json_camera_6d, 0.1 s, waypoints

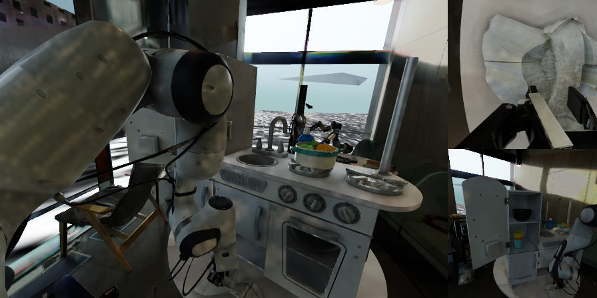R -3 461 647, 2 92 39, 56 -34 75, 38. Camera 660, 3 -97 -24
{"arm": {"position": [-0.003, 0.461, 0.647], "rotation": [-0.826, -0.206, 0.525, 0.564, -0.337, 0.754], "gripper": 0.038}}

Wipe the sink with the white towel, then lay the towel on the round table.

{"arm": {"position": [-0.004, 0.461, 0.648], "rotation": [-0.826, -0.206, 0.525, 0.564, -0.337, 0.754], "gripper": 0.036}}
